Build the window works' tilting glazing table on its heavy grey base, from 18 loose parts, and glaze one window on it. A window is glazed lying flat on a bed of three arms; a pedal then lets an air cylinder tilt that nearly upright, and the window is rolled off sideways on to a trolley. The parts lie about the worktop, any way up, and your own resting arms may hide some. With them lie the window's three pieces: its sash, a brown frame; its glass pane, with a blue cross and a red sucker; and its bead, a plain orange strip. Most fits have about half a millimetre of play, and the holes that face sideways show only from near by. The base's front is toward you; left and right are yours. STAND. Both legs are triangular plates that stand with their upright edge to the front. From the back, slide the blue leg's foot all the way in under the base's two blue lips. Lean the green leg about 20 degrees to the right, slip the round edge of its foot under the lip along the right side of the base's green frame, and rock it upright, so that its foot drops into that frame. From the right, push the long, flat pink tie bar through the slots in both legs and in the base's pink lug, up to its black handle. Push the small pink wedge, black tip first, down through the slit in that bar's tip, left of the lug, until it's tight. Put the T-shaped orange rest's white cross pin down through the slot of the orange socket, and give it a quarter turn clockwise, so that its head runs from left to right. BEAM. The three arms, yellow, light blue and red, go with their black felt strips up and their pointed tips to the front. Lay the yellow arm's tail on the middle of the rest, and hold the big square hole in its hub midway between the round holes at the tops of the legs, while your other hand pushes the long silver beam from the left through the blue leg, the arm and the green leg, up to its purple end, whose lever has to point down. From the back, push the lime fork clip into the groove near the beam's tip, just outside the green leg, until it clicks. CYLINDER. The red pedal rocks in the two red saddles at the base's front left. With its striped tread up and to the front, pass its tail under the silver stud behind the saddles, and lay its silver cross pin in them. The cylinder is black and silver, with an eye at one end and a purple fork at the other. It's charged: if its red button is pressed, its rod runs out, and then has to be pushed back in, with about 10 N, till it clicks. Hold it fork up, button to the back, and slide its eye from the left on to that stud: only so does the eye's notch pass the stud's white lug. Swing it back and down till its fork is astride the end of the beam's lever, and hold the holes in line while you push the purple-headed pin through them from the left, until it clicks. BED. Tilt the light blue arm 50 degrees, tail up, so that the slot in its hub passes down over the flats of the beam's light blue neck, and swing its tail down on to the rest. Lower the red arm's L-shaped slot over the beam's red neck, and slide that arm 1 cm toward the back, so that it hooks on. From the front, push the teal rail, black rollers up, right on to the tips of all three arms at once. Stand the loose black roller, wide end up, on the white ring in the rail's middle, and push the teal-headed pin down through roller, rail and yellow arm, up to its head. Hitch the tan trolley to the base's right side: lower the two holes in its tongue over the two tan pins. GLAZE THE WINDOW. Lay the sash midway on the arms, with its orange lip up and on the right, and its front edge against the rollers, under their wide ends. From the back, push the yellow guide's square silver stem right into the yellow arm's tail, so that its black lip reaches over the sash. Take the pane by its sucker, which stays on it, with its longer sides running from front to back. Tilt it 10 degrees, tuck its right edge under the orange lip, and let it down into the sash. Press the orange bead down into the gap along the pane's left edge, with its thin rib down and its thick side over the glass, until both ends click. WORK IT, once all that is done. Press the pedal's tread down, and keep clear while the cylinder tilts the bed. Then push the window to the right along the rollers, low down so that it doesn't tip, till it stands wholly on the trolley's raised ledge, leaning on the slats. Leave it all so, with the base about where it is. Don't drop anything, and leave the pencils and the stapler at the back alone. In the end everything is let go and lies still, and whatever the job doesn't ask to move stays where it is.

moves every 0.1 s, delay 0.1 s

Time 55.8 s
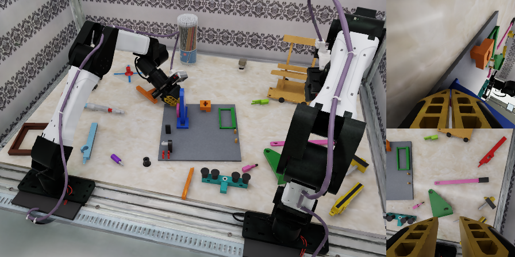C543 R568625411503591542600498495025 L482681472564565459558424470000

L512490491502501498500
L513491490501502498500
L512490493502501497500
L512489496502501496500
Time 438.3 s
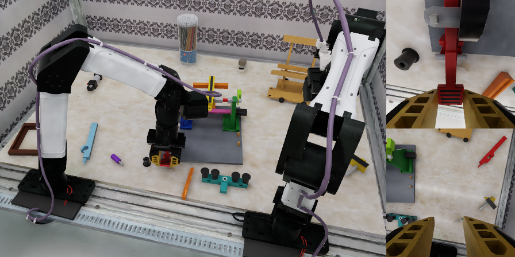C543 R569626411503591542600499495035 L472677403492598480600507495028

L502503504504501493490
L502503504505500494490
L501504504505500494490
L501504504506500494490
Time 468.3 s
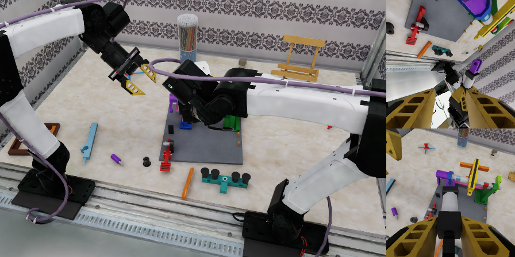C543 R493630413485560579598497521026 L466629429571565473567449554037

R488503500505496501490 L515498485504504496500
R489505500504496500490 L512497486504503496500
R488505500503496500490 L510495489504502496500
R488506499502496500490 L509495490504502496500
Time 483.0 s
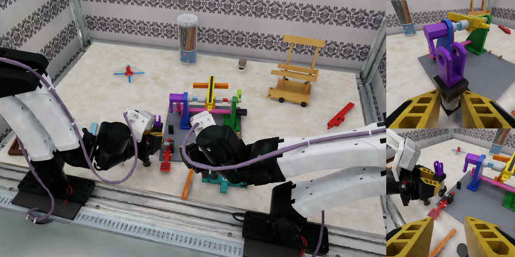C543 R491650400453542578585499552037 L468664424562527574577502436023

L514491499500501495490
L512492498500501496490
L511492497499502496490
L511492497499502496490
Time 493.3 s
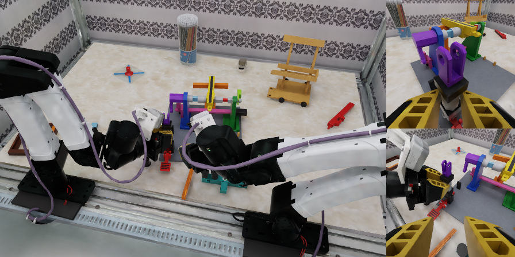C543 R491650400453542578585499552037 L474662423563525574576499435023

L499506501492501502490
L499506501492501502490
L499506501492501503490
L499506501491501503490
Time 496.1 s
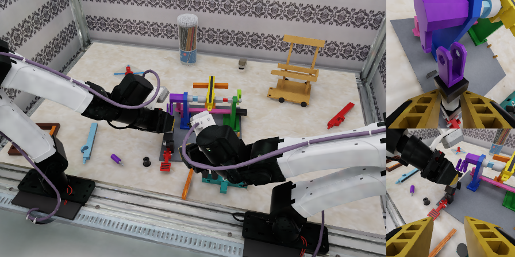C543 R491650400453542578585499552037 L475666432561569539577461449023

L499506500488500501490
L499505500489500501490
L499505500490500501490
L499504500492499501490
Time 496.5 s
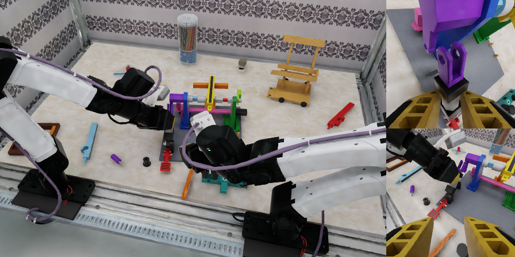C543 R491650400453542578585499552037 L475667433561572533577457452023

L499504500493499501490
L499503499494499501490
L499503500495499501490
L499502500496499501490
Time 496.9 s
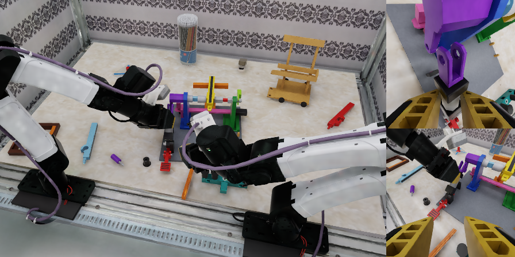C543 R491650400453542578585499552037 L475667433560574530577456454023

L499502500497499501490
L499502499
L499502499
L499501499
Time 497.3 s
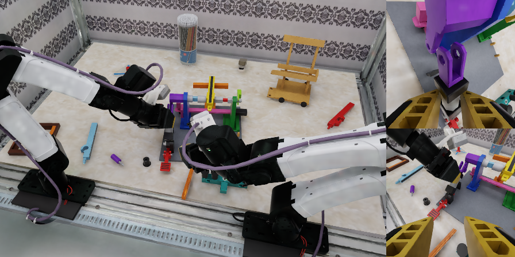C543 R491650400453542578585499552037 L475667433560575529578455455023

hold
hold
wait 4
L499502500498501501490
L499502500497501500490
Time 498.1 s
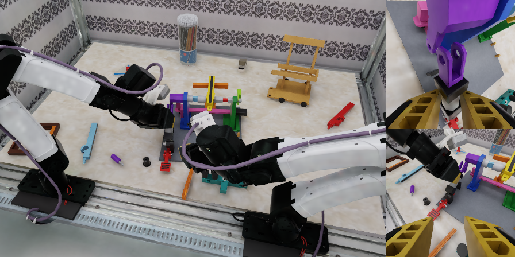C543 R491650400453542578585499552037 L475667433560575529578455456023

L500503499495501500490
L500503498494502501490
L500503498494502501490
L500503499494502500490
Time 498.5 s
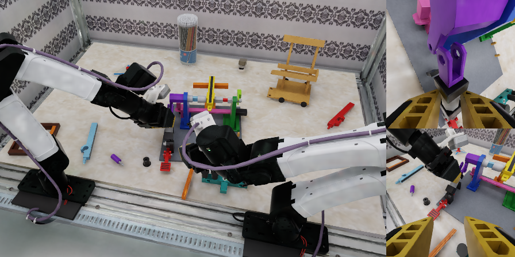C543 R491650400453542578585499552037 L475668434559577525578453458023

L500503499495501500490
L500503499495501500490
L499503499495501500490
L499502499495501500490
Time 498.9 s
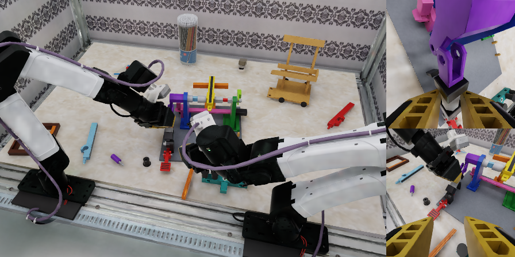C543 R491650400453542578585499552037 L475668434560577521577451460023

L499502499495500500490
L499503499495500501490
L500502499496501501490
L500502499496501501490
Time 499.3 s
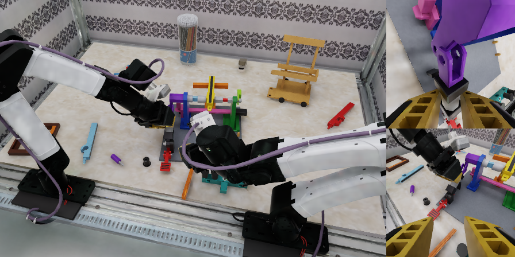C543 R491650400453542578585499552037 L475669435560578517578449463023

L500502499497502501490
L500502499497502501490
L500502499497502501490
L500502499496501501490
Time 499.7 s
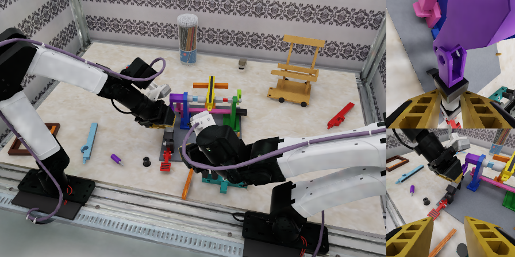C543 R491650400453542578585499552037 L475669435559579514578449465023

L500502499496501500490
L500502499496501500490
L500502499496501500490
L500502499496501500490
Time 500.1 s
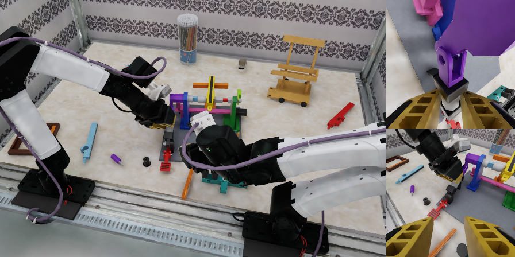C543 R491650400453542578585499552037 L475670435559580511578447467023

hold
hold
hold
hold
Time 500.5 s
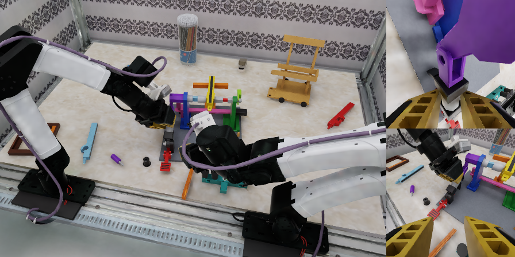C543 R491650400453542578585499552037 L475670435559580510578447468023

R505499508499502497500 L500500499500500500526
R510497516498504494500 L500500500500500500526
R519497525495506488500 L499500500500500500521
R525500527492505483500 L498502500
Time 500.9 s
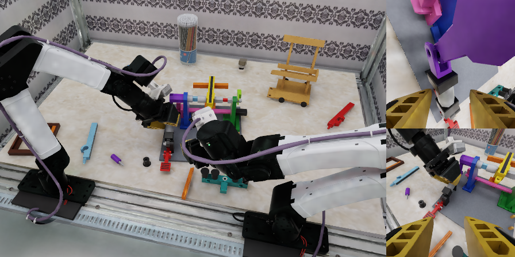C543 R494648405459543580589498546037 L476669435560580509577446467047

R521506519492502483500 L497503501
R525510514489500482500 L497503501
R529511512486499482500 L497503501
R531508514486500483500 L497503501
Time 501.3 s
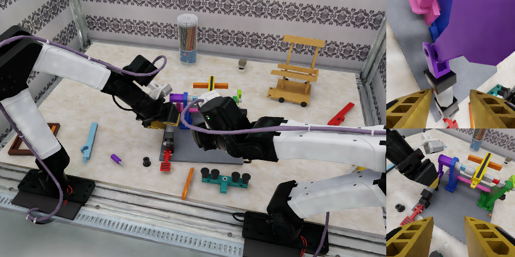C543 R502646413471552580591489539037 L476669435560579509577445467047

R532505511485501485500 L494499500
R532506507484500487500 L491496500
R536505507483502488500 L488492499
R538503504483502490500 L486489496
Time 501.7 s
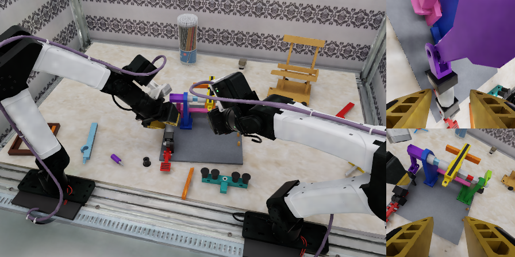C543 R516644421487565575593482531037 L475669436559580509578446469047

R538502500482502492500 L485486493500501502500
R537501498483502494500 L484486492500502502500
R536500494482502497500 L485487492500503503500
R536500491482502499500 L487486494501503502500
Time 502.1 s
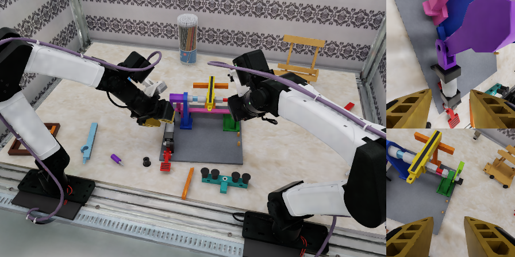C543 R530640424499574567595480524037 L471666435558581509579447470047

R535499488482502500500 L490484495501503500500
R533497485483502502500 L491488495502505501500
R531496483484502504500 L491492495503506502500
R530496482485503505500 L492495495504508503500
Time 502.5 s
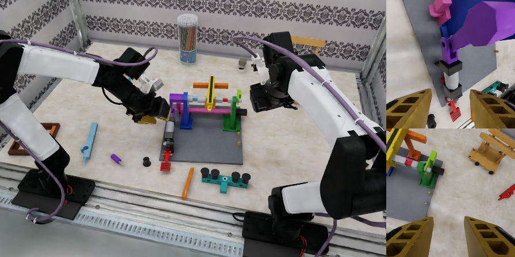C543 R545636424506581558597482515037 L469664435557581509579448468047

R529494480486504506500 L489496496506512504500
R527493480487504508500 L487496497508516505500
R520494482489503508500 L487495497508517505500
R516495481491502508500 L485497494508521506500
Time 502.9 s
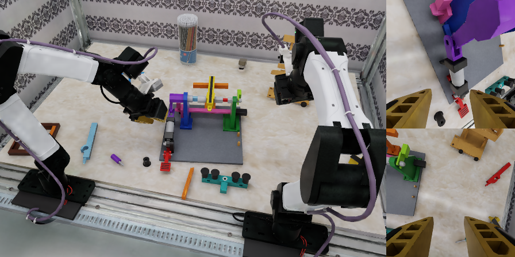C543 R559631420510586551599486504037 L466665435554583508578453458047

R514495480491502509500 L482499491508524508500
R513495480492503509500 L479501490509527508500
R510495482493502509500 L477503489509529509500
R504498483494501509500 L476503488508531509500
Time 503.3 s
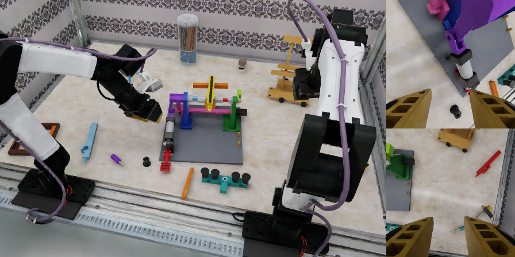C543 R567627416511588546599490496037 L461665435550587505570463439047

R501499485495500509500 L477502488507532508500
R498500487496499509500 L477503487506532507500
R497500489496499509500 L476505485505533507500
R494502493497498508500 L476507483503533507500
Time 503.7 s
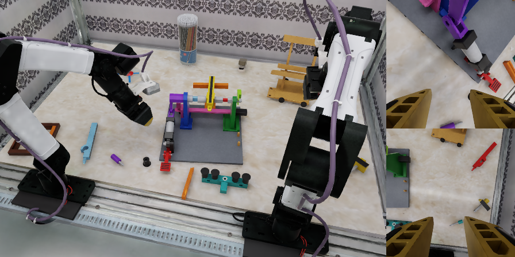C543 R571625412509589544599494492037 L455666435545589501553474419047

R492503495497497507500 L477507483503533506500
R490505497498496506500 L478508482501533505500
R491504497498497505500 L478508481500533504500
R491504498498497505500 L478507480499533503500
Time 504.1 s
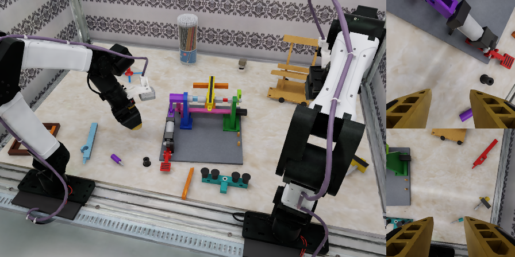C543 R571624412508590544600495492037 L450667434540591495532481407047

R492504498498497505500 L479506479499533502500
R493504498498498504500 L479506478498533501500
R495502499499498503500 L480506477497533500500
R497501499 L480506476496532499500
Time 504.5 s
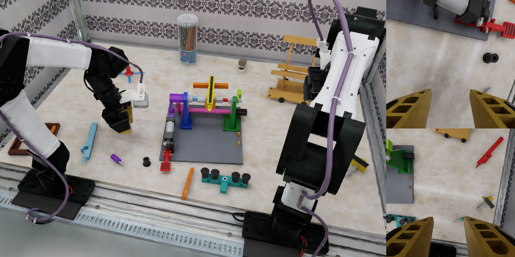C543 R569625411504591542600498494037 L444670433535593487502486401047

L480505474496532498500
L481505473496532497500
L481506471494532497500
L480508469493531496500
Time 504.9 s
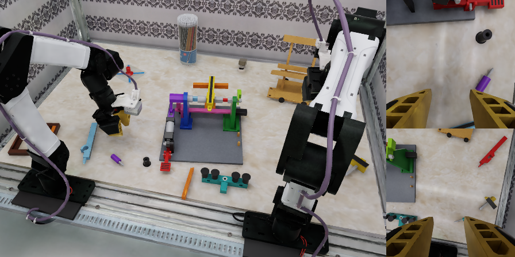C543 R568625411503591542600499495037 L439671431533593482474490404047

L480508467491529496500
L481507466491526495500
L483508464489523496500
L486506465488517498500
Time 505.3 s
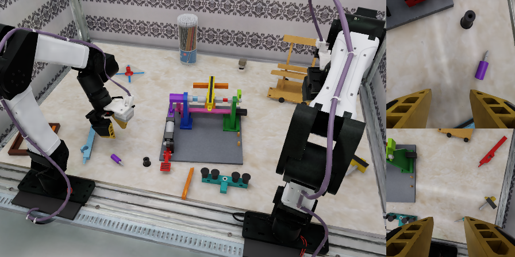C543 R568625411503591542600499495037 L435673430532592476452494413047

L487505466488515498500
L487504466488513498500
L488504467488510499500
L489503466487509499500
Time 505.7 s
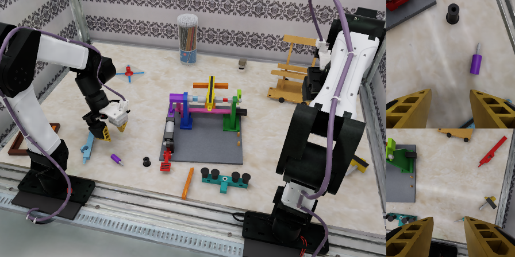C543 R568625411503591542600499495037 L434674429531591472442496419047

L490503467487509499500
L489502467487508499500
L490502467487508499500
L490501467487507500500
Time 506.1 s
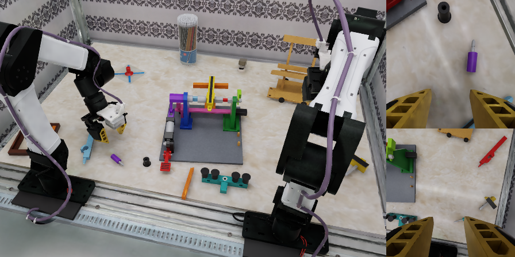C543 R568625411503591542600499495037 L433675428531590471436497423047

L491501467486506500500
L491501468486504501500
L492500468486503501500
L493500469487502501500
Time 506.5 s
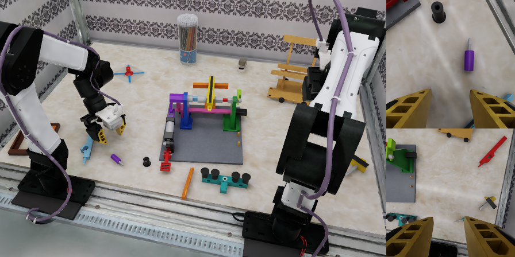C543 R568625411503591542600499495037 L432676427531590469433498426047

L493499469487501501500
L493499469487501502500
L494498474488501502500
L495497481491500501500
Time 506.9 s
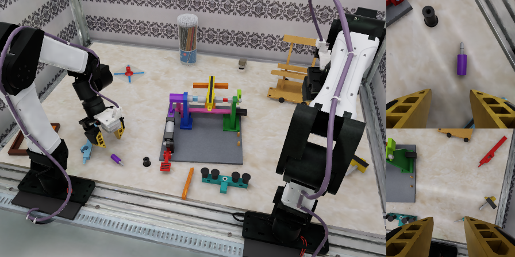C543 R568625411503591542600499495037 L431676423531588464432493427047

L497497486493500501500
L497498491496500501500
L498499496
hold
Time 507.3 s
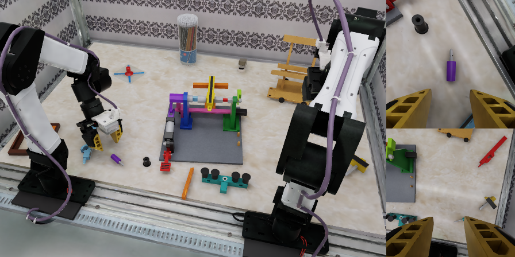C543 R568625411503591542600499495037 L430675420530586459432489427047

hold
hold
hold
L502505499499500501480
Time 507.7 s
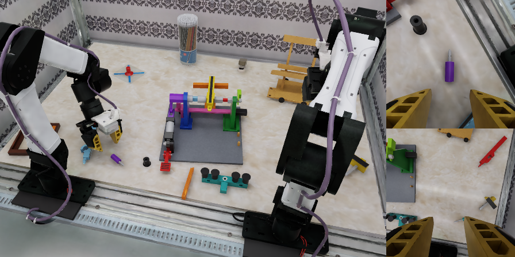C543 R568625411503591542600499495037 L430675419530586458432488427047

L505510497498501501480
L507514496498501502489
L509515499
L509511504
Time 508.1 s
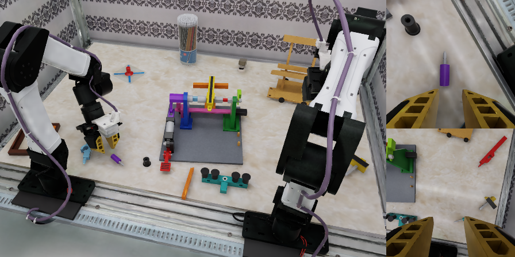C543 R568625411503591542600499495037 L430678416527584453431483429027

L508510506503499499500
L508510505503499499500
L508511503
L509511502503499499500
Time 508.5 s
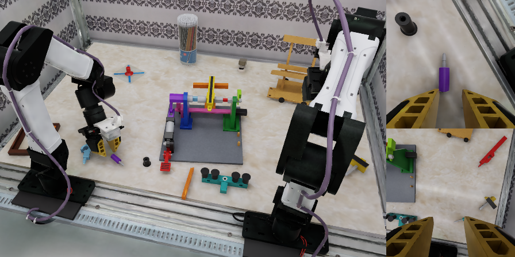C543 R568625411503591542600499495037 L431680416527584453431483429027

L509511503503499499500
L508511503503499499500
L507509504503499500500
L507507506503499499500
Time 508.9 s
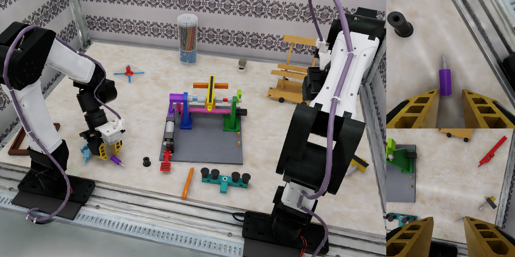C543 R568625411503591542600499495037 L431682414527584453432482429027

L507505507504499499500
L506504507503499499500
L506504506503499499500
L506503506503500499500
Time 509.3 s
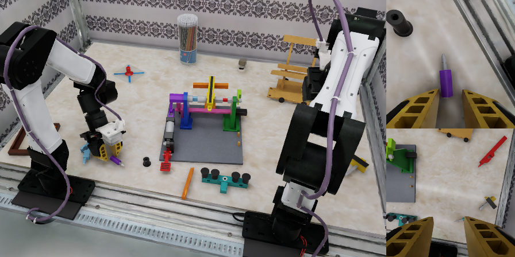C543 R568625411503591542600499495037 L432683415527584453432483429027

L505503505
L504502504
L502501503
L501500502
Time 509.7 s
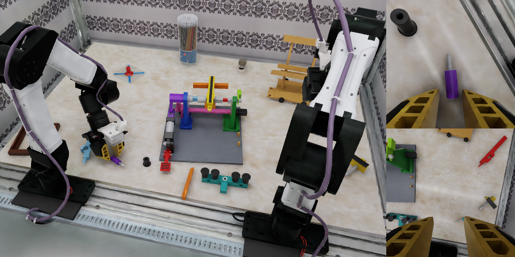C543 R568625411503591542600499495037 L433683416528585455432484429027

hold
hold
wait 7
L501500501501500500473
L500500501501500500473
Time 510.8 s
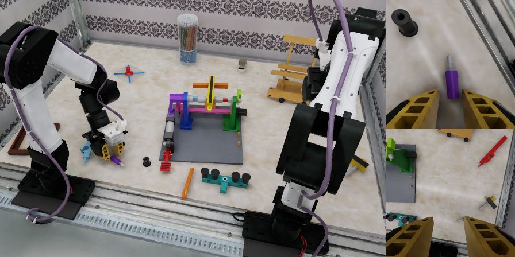C543 R568625411503591542600499495037 L433683416528585455432485429015

L500500501501500500486
L500500501501500500486
L500500501501500500486
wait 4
R497495491498502499510 L500490501
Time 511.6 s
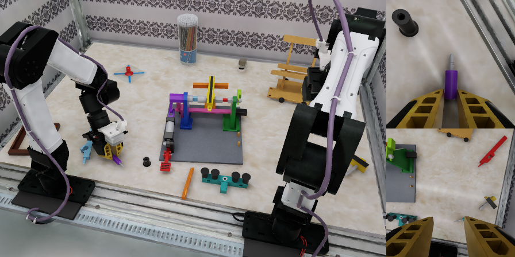C543 R568625411503591542600499495037 L433683416528585455432485429015

R494490482496503498510 L500480501
R481497488495505499505 L500474500
R469504495496506499500 L498470496
R471506500498505500500 L495477490495500503490
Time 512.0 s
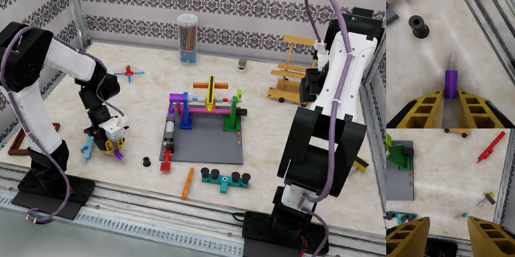C543 R566625410505592540600497494047 L435680419530586459431490428015

R476513506500508502500 L495484490494498504490
R481514516504511503500 L496489493495496504490
R475515526508509504500 L498491497497495503490
R482508524509508503500 L498492498497496503490
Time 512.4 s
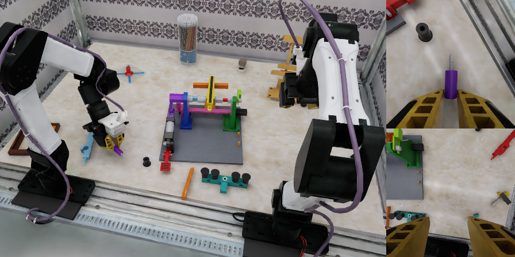C543 R554632412503593537600500493047 L435677419530586459433489426015

R480506525510507503500 L501492504499493503490
R476506527511505504500 L505492510500490503490
R468510528512503505500 L507492515501487503490
R477506524510503504500 L507494514502489502490
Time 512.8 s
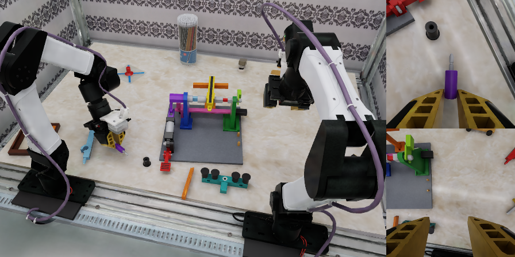C543 R546637418500591542600504491047 L436675422531587462439488421015

R475506522510504505500 L509494518503487501490
R471508520510503505500 L511494522503486500490
R463514518509502506500 L514493528505483500490
R473508515508502505500 L512494523504487499490
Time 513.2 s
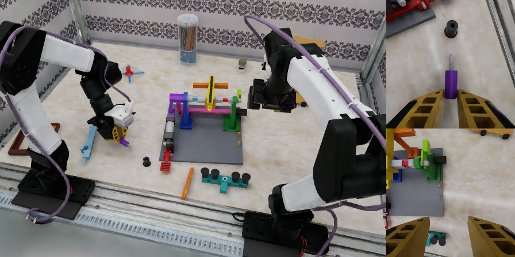C543 R536642421495588547599509493047 L439674427535589469450490414015

R473506516509503506500 L513493523503486499490
R469508515509503507500 L514492525503485498490
R460514513508501508500 L517490530504483498490
R470509512507502507500 L514493523503486498490
